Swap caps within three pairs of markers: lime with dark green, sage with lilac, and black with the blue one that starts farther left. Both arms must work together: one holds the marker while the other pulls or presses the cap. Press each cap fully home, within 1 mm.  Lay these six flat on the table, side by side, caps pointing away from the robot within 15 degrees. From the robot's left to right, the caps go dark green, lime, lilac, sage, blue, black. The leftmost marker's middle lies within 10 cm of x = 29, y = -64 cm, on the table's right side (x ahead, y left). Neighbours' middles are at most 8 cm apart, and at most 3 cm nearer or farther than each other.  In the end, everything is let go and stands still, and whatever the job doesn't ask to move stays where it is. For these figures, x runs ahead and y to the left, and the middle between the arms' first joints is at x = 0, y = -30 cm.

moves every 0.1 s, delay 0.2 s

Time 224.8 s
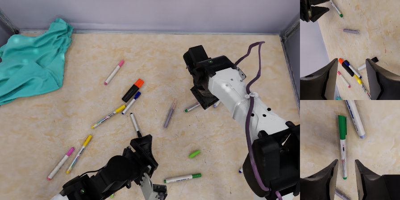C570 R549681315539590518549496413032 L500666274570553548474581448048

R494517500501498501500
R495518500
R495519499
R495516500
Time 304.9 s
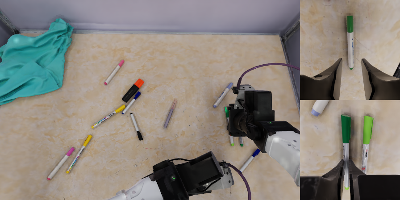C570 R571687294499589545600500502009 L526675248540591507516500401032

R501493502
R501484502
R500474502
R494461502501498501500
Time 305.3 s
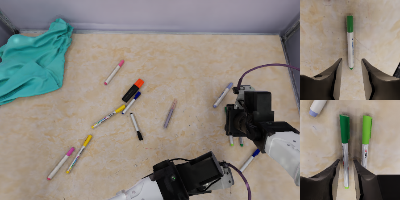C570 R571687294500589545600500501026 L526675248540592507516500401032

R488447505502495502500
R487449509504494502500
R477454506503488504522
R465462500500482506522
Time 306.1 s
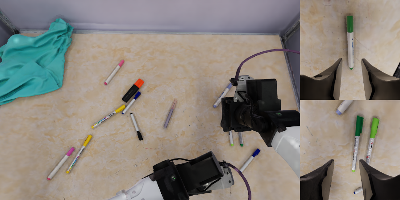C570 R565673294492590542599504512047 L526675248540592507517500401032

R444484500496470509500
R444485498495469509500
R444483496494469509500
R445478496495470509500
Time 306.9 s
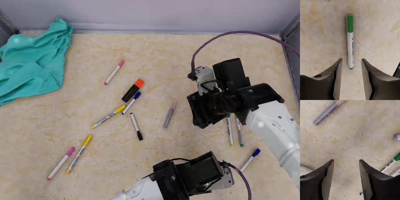C570 R538666295465591523582518554047 L526675248540592507517500401032

R473485492496484505500
R475485493497486505500
R478486493497487505500
R480487494498489505500
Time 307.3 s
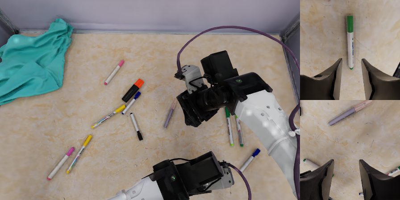C570 R532664295460591514574523564047 L526675248540592507517500401032

R481487495498490504500
R481487495498490504500
R480487495499490504500
R481487495499491505500
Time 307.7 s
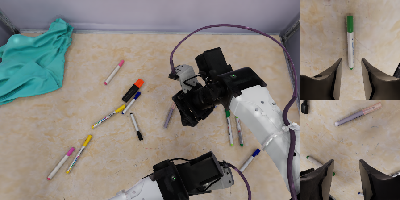C570 R529663294459591509569525568047 L526675248540592507517500401032

R485488494499492504500
R487489495499494504500
R489490496500495504500
R489490496500495504500
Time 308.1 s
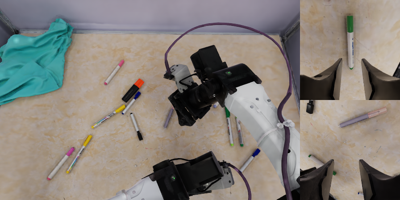C570 R526662294458591506566526570047 L526675248540592507517500401032

R489490496500495504500
R489490497500495504500
R490491497500496504500
R493494498500497503500
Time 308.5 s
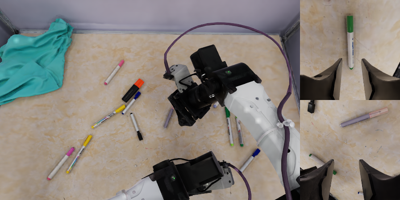C570 R526661294457590505565527571047 L526675248540592507517500401032

R497498498
hold
hold
hold
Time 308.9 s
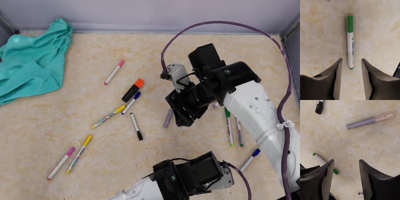C570 R524660293454589503562529573047 L526675248540592507517500401032

hold
L500504501
L500508501
L501516502
L501522503
L500522502
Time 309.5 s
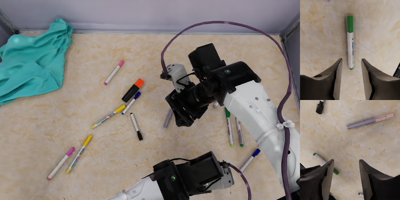C570 R523660293454589503562529573047 L526676248540592507517500401032

L497523501
L496521501
L497520502
L496518502
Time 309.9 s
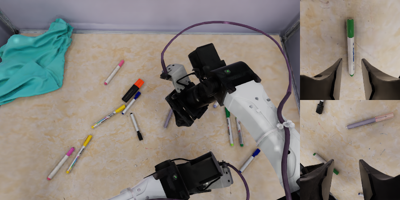C570 R523660293454589503562529573047 L527680249540591507517500401032

L496518501
L495517501
L496516500
L495515501
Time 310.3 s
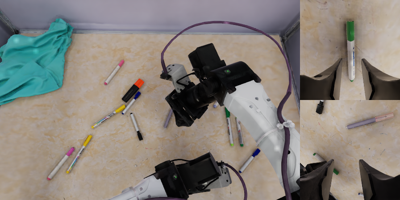C570 R523660293454589503562529573047 L528684249540591507517500401032

L495514500
L494512500
L494510500
L494509500
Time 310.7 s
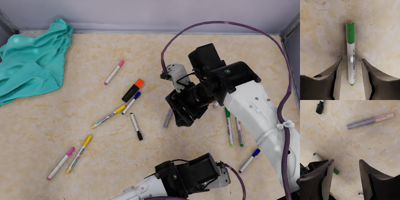C570 R523660293454589503562529573047 L528685249541591507517500401032

L494509500
L493509500
L494508499
L496506499
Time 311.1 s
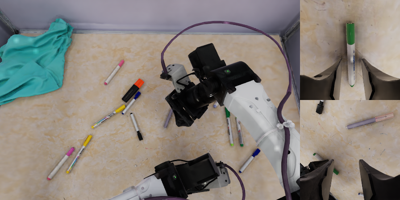C570 R523660293454589503562529573047 L528686249541591507517500401032

L496506499
L495506499
L495506499
L495506499
L495506499
L495506499
L495506499
L495506499
L495506499
L495506499499500501468
L495505499499500501468
L494504500500500501480
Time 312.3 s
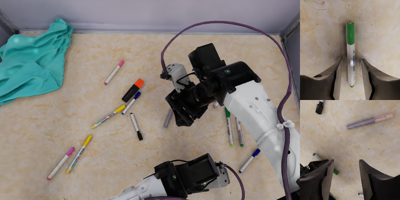C570 R523660293454589503562529573047 L528686249541591507516500401026

L493504500500499502489
L494504500500499502489
L494504500500500502489
L494502500
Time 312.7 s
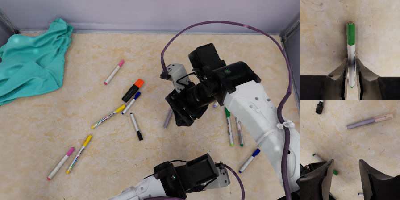C570 R523660293454589503562529573047 L528686248542590506516499401012

L494501500
L494493500
L494484500
L493469501
L492455502501500503490
L495454503
L496447510507503499490
L493444514512507497490
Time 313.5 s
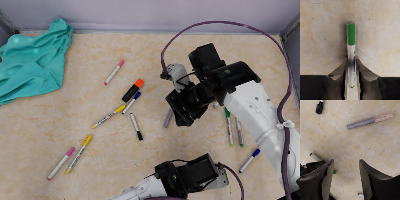C570 R523660293454589503562529573047 L526686248538592505516498401012

L488447520518511498490
L486450526522514497490
L483460529525515497490
L479471530526516498490
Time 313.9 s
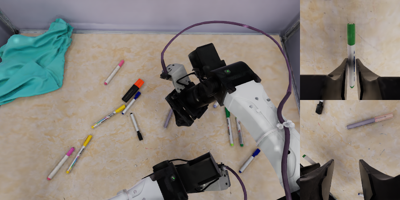C570 R523660293454589503562529573047 L524676250537592510510507401012

L481477532527516497490
L485477535528517495490
L489474537529517492490
L492471537530517490490
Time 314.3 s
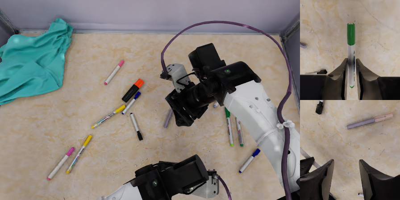C570 R523660293454589503562529573047 L515674256537590522494526404012

R498501494499498501500 L494470538530517488490
R496501488498496502500 L496469538530517487490
R491503475496491504500 L498470537529517487490
R488504464494486506500 L501470534528516487490
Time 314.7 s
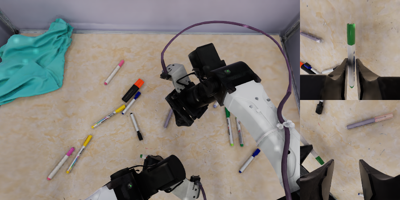C570 R523660293454589503562529573047 L508675263544583534480546413012

R486504459493484507500 L505470528524514487490
R486500461494485508500 L508471524521513487490
R488496466495488508500 L510470520518511486490
R490496468496489507500 L510471518516510487490
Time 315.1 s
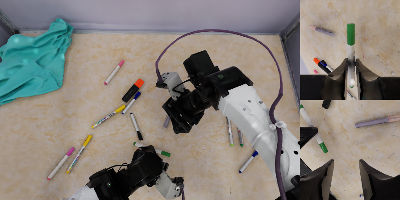C570 R521663287452588495555534577047 L502676271552574543472563427012

R492496471496491507500 L510472515514509488490
R493496474497492506500 L511471513512508488490
R494495477497493505500 L510472511511507489490
R493496480498494505500 L509474510510507489490
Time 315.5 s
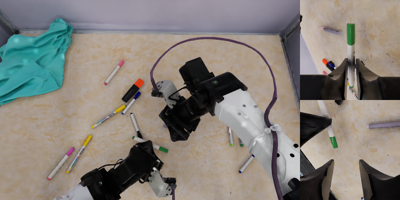C570 R519664282450586488547539579047 L501676274559567546470571436012

R492497481498494505500 L508475510509506490490
R492499481498495505500 L507476510509506490490
R493497483499495504500 L509476509508505491490
R495495486499496504500 L509477506507505492490
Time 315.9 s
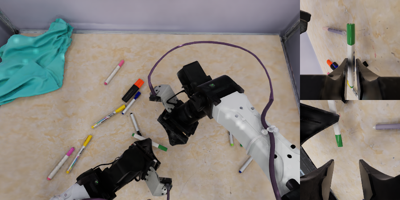C570 R517665279449585485544541580047 L500676276563562547470575441012

R496493488500497504500 L510477505506504492490
R497493489500497504500 L509479504505503493490
R498493489500497504500 L508480504504502494490
R498493488499497504500 L508480504503502494490
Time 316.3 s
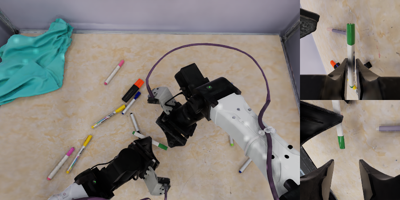C570 R516666278449584484543541580047 L501675277565559548470578445012

R498493489499497503500 L507481504503502494490
R498495493499498502500 L506483504503501495490
R499499494 L505487503502501496490
R501502496 L503494502
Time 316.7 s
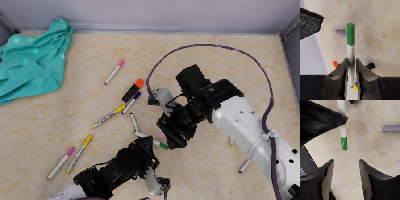C570 R516664277447583484540542581047 L501673278568556548472579446012

R502502497 L502498501
R502501498 L501498502
R502501499 L501498502
L501498502
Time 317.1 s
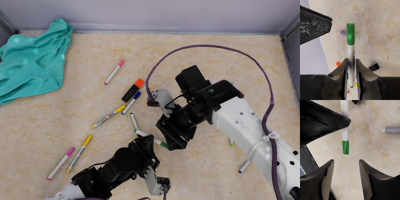C570 R515664276446582483539543581047 L502671278569554548473581447012

L501499502
hold
hold
hold
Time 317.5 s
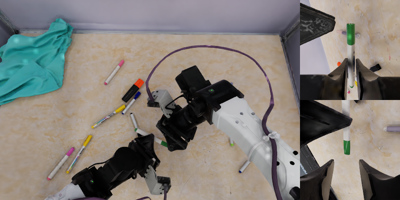C570 R516664275446583482540543581047 L503670278570553548474581448012

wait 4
R497505501
R494508500
R492512499
R490515499
R490516499
R491515500500501500500
R492515501
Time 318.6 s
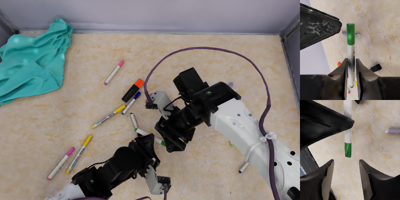C570 R514665274446582482538543582047 L503670278570553548474581448012

R492516501
R492516501
R492515501
R494513500
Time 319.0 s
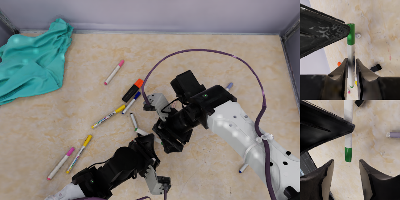C570 R513667274446582482538543582047 L503670278570553548474581448012

R495510501
R496509501
R497509501
R497509500
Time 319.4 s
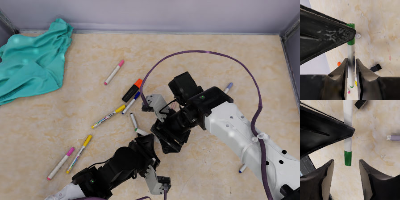C570 R512669274446582482538543582047 L503670278570553548474581448012

R498508500
R499505500
R500502501
hold
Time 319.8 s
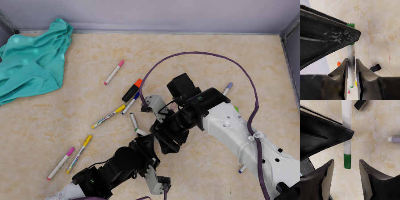C570 R511671274446582482539543581047 L503670278570554548474581448012

hold
hold
hold
R501499500501500500460
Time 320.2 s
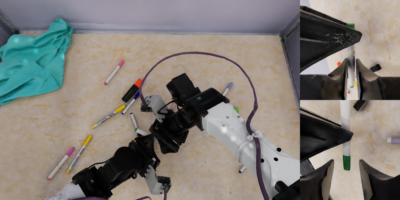C570 R511671274446582482539543581047 L503670278570554548474581448012

R501499500501500500460
R500499500501500500465
R500498500501500500490
R500498500501500500490
